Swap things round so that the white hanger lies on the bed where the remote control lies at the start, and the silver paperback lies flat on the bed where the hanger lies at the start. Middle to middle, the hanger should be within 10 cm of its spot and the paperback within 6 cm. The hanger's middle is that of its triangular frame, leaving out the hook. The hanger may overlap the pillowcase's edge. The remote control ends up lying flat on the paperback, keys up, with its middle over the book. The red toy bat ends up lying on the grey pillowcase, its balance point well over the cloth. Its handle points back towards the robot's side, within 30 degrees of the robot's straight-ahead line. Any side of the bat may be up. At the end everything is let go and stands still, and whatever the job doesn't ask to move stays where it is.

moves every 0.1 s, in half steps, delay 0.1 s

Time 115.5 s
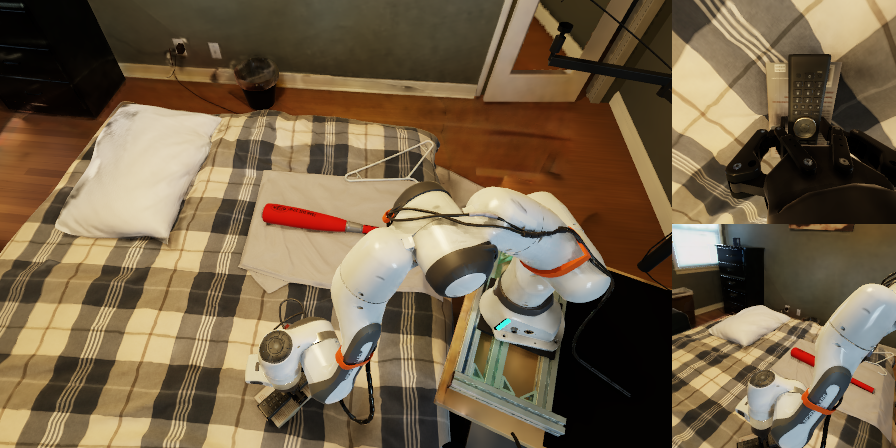C555 R468797319500600500570500428067e543649349

R500494500500498500520
R500492500500498500510
R502492499
R502492499
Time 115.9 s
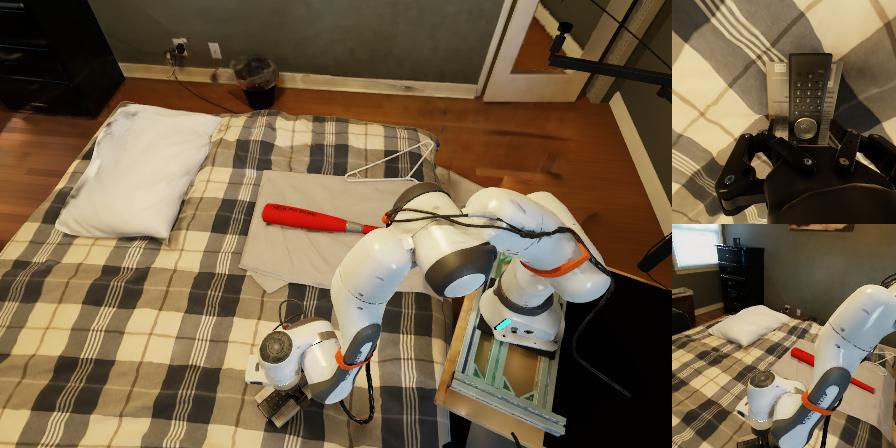C555 R467797319500600500570500429086e543649349

R504494501
R504494501
R504494501
R504494501
R504494501
R504474501
R504454501
R509414504
R518380504
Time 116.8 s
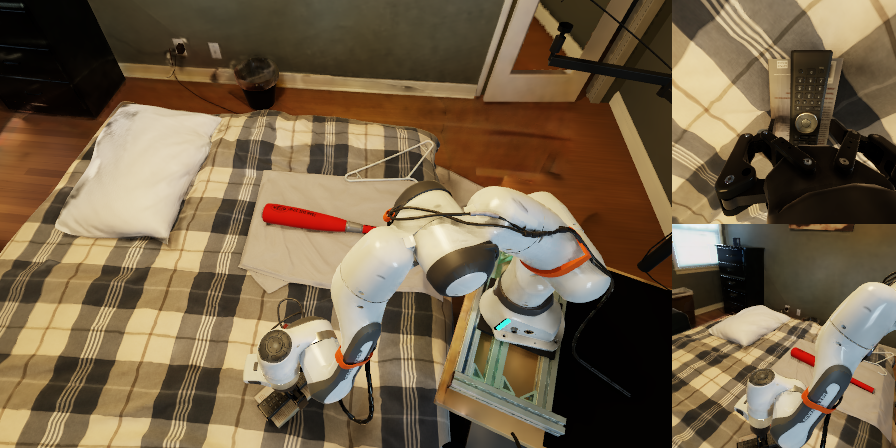C555 R466793319498600500570501429086e545645349

R531358508
R544348511
R554370515
R556396516498502494500
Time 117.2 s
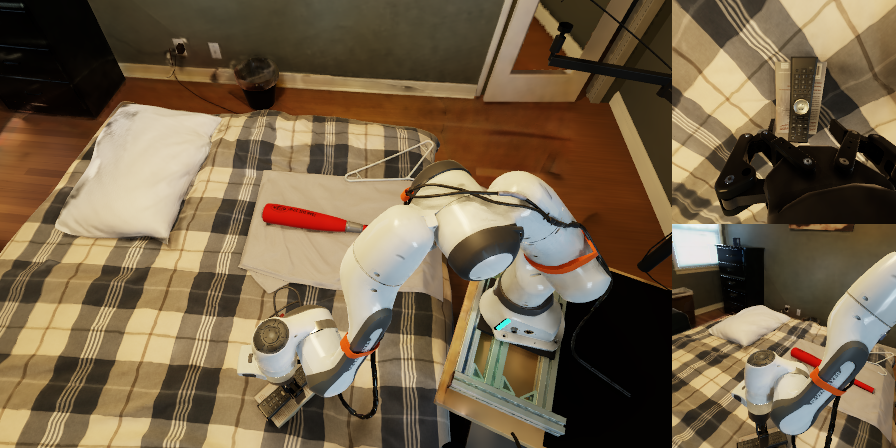C555 R466773319497600501571503429086e552634351

R547438514498502494500
R536470509497502495500
R526492504497502495500
R519502501497502495500
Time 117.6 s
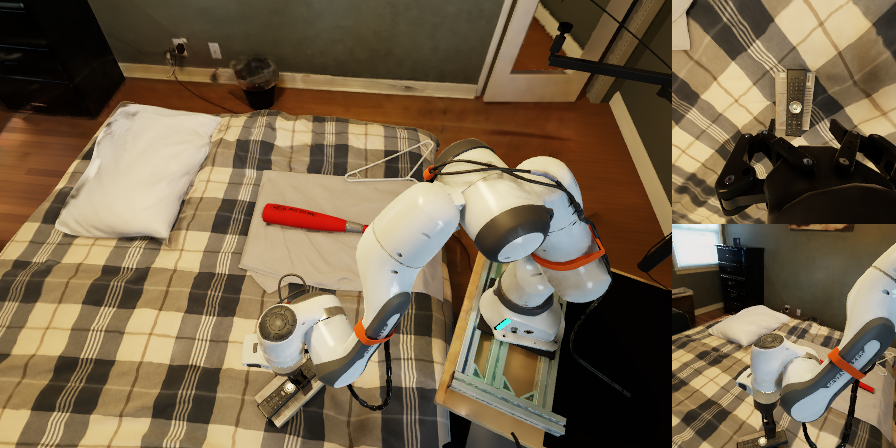C555 R471765321498600502571503429086e558626353

R512504499495502495500
R510502497495502495500
R506500498
R504498499
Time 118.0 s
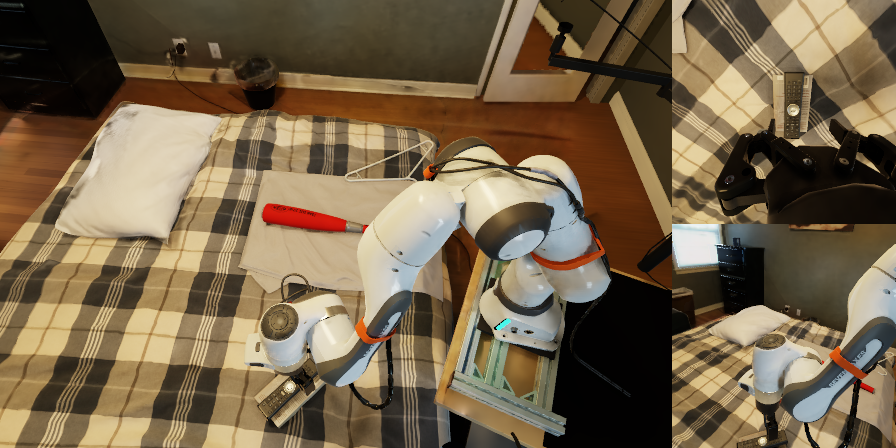C555 R472765321499600501570501428086e558626354

hold
hold
hold
hold
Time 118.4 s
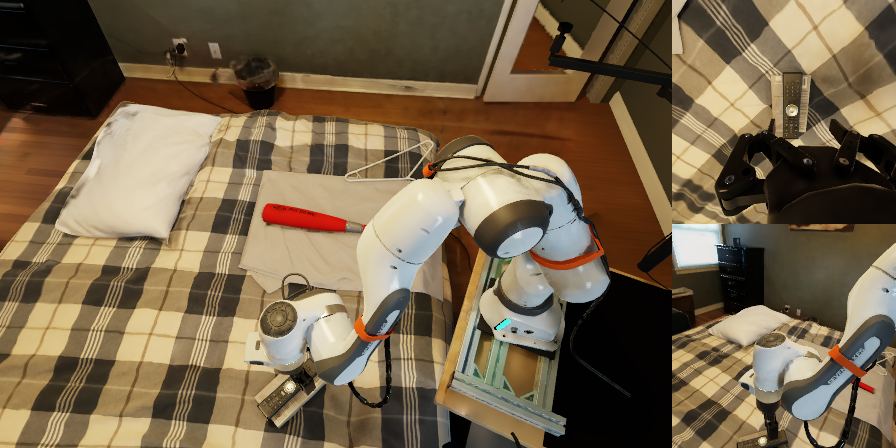C555 R473765321500600500570500429086e558626354

hold
hold
hold
hold
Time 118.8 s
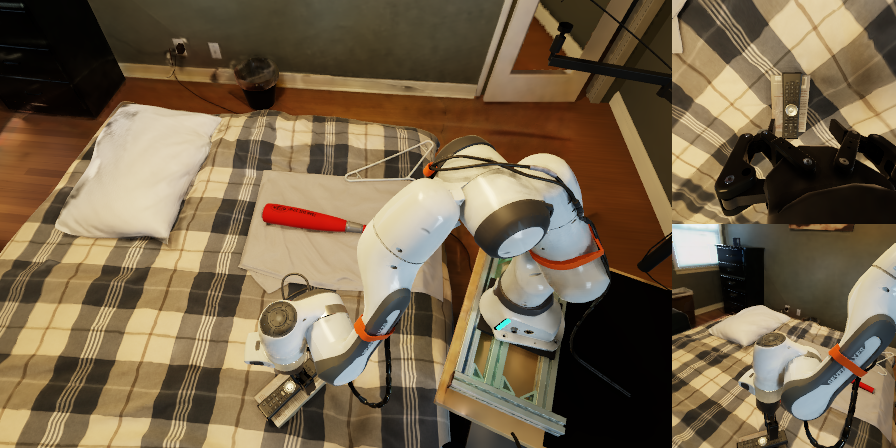C555 R473765321500600500570500429086e558626354

hold
hold
hold
hold
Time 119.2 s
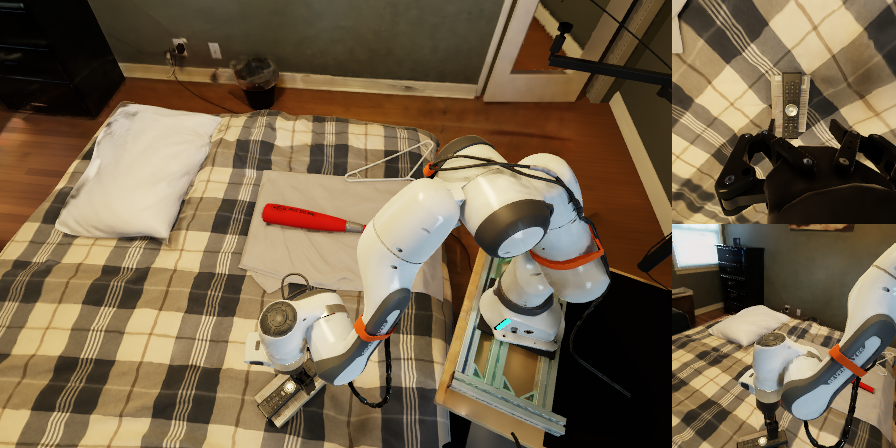C555 R473765321500600500570500429086e558626354

hold
hold
hold
hold
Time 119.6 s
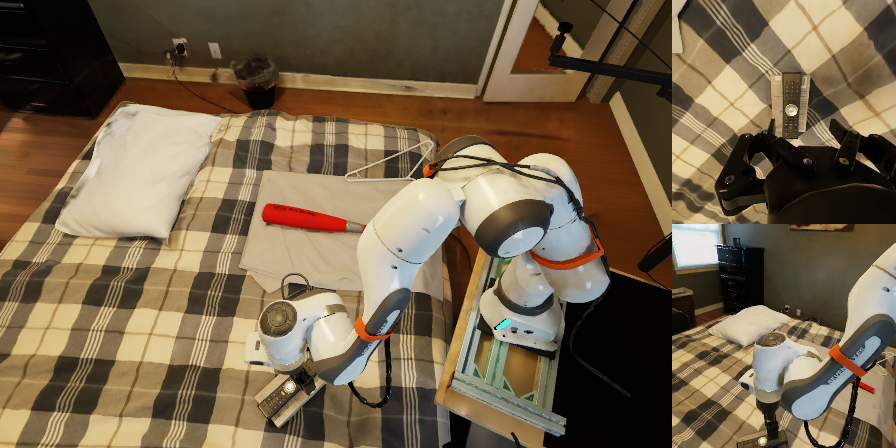C555 R473765321500600500570500429086e558626354

done
